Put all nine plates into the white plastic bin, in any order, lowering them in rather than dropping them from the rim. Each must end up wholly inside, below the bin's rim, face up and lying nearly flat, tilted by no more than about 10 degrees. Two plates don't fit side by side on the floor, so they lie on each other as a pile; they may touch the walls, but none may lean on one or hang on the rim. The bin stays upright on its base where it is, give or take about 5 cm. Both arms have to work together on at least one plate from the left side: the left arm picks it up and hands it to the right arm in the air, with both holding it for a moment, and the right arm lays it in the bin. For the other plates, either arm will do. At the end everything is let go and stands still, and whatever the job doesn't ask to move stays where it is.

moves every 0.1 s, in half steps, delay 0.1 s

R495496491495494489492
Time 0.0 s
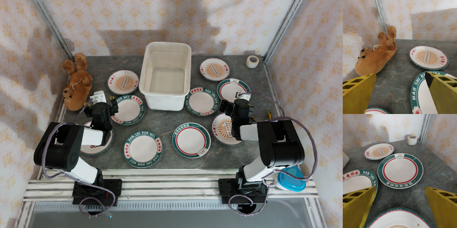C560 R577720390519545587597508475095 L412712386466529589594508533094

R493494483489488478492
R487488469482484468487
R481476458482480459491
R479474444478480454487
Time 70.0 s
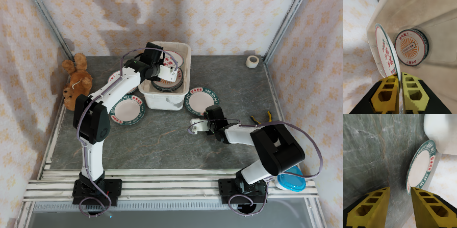C560 R538734374487575565489433574040 L484692415522573564476568431004

R494498521 L502568514492502500497
R491492526 L500572513492502500497
R489486533505498503500 L500576513492502502497
R489486533 L501576512494502500497
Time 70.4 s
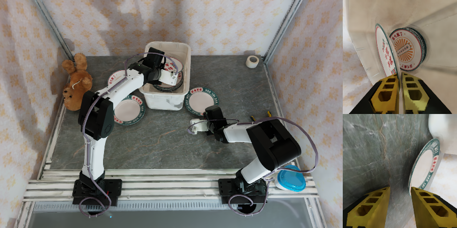C560 R538736375487575565489433574040 L484702418522575562475566429004

R487488539 L500578508494502502514
R485488542 L501574502494502502505
R483490549 L500556500492502502510
R483492549 L498554494487502504500
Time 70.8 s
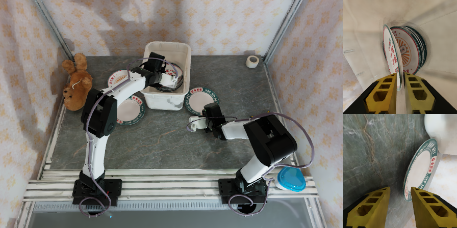C560 R537736379487574566489433573039 L484709419522575563475566429011

R484494546501498504490 L498562494479502506511
R487498541501496502491 L496566495473502508506
R489502533501496502480 L495568491471500508506
R490502528501496502485 L491570482470500511500
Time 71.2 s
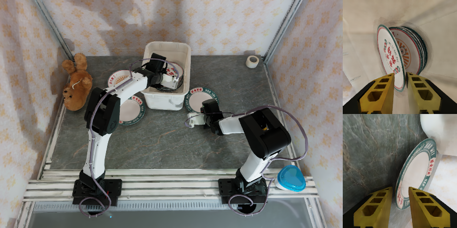C560 R535737384487574566489433573024 L485714421522578558474562426023

R492504521501498502476 L487556477475500507517
R492502521503498503484 L485540471479500506515
R494496516501498502489 L485502471496500499508
R496502501494496500491 L487472470511500495500
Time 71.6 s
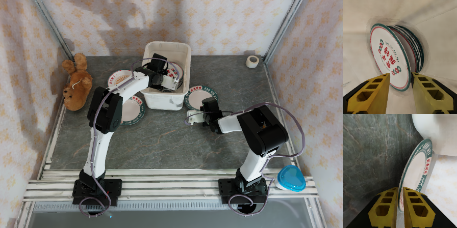C560 R535735388486570570491429570008 L485718421520580556473560425039

R507474494489496499492 L493430475517498493500
R519444492489496497492 L502380493524498489500
R545408491492500500493 L503356497520496490500
R568396484492504500500 L491372484509496495500
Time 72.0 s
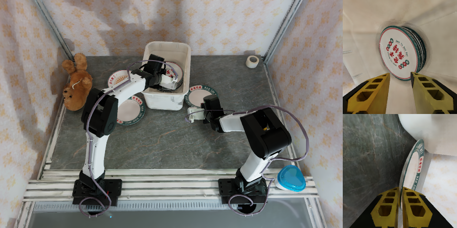C560 R537730387486572568490431571005 L485705420526571566477570433039

R568366499503508503500 L473398458
R555336517515508508500 L455422432488496508500
R521354529519502509496 L457464431482496509500
R506358536524502510496 L450486423479496513500
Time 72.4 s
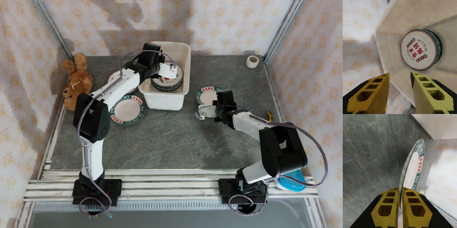C560 R549718385492575566496434575005 L484685419529563572481578440039

R503366530521502508496 L445508414475498514500
R506366527519504509496 L439522405473498514500
R504350534526504509496 L430524398473498514500
R499340538530506510496 L425524395475498514500
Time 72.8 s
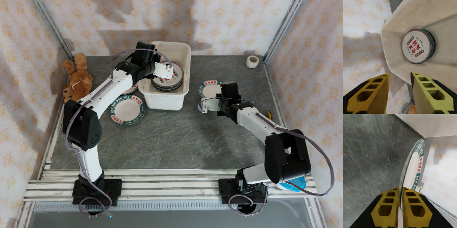C560 R550709387492575566497434575005 L479679410528563572481577439039

R494340537530506510496 L423528393475498514500
R487346535528506510496 L423538393475500514500
R480352533526508511496 L423546393475500514500
R476356532526508509496 L425554393475502514500
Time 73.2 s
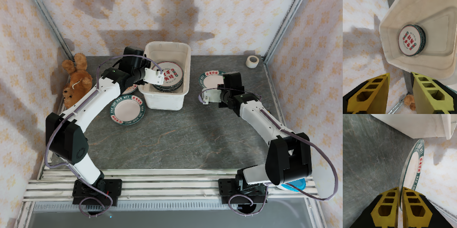C560 R549696391491572569500431572005 L468676399526564572481577439039

R479378527525508507496 L445554412474504512500
R475390528523508506496 L447558413474504510500
R472402531520508505496 L444564410474504510500
R463398536518508505496 L435574398474504510500
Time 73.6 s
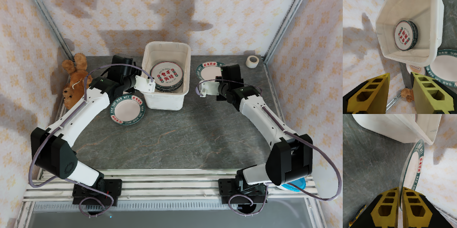C560 R544687392490570571500429570005 L460678390525565572480576438039

R470402534521508506496 L449560413476504509500
R466402533523508506496 L452562416477506507500
R460406533521508506496 L450572415477506507500
R447406539520506505496 L439590405475506507500
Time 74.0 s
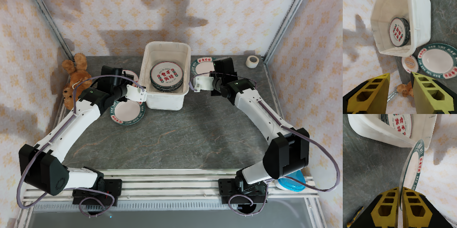C560 R537682395490570571499429570005 L452681381524566571479575437039

R458410533521506506496 L457572423479506506500
R457414531521506506496 L462568428481506506500
R453418533520506505496 L462576428482506503500
R438418539520506505496 L449592417480506504500
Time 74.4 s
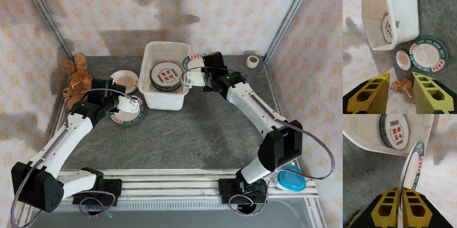C560 R528679398489570571496428570005 L444687373523567570479574436039

R449422534521506506496 L463576432480506504500
R449428532519506507496 L471574438482508503500
R447430532516506506496 L472584440484508501500
R436430538518504505496 L462602428482506501500
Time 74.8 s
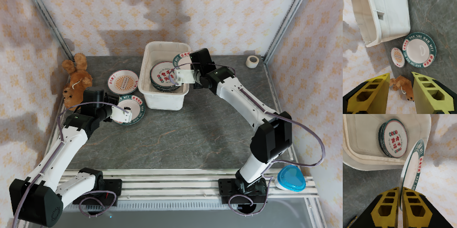C560 R518679401488570570493429570005 L437694367522567571478574436039

R421436538518502505496 L463606432482508501500
R420444534516500506496 L472602440484510501500
R432444532514502506496 L481596449483510499500
R441448532514504506496 L491598457483510499500
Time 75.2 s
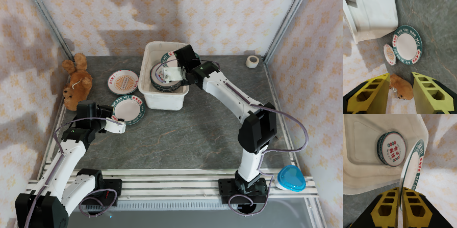C560 R504680405485571569488430570005 L429706360520569570478573435039

R448448530514506506496 L499590467485510498500
R454448528516506506496 L502588470486508496500
R467446522516506506496 L502572472486508496500
R478444519516508506496 L508566479484506496500
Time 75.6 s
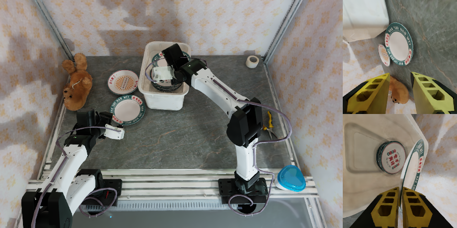C560 R495683407484572567485431571005 L428715359521568570477573436039

R487440519517508508496 L512558484484506496500
R490436522517508508496 L514562483482506495500
R489438520517508509496 L515562479480504495500
R487440519517508508496 L514558477480504495500
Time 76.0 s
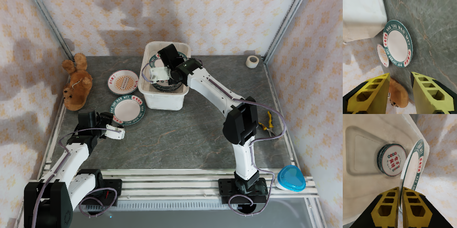C560 R493683408484573567484431571005 L427718362521567571476574437039

R486442517517508508496 L514556475482504497500
R486440517517508508496 L513560473480504495500
R489440518517508509496 L514562471478504496500
R494438516517508509496 L514558469478504496500
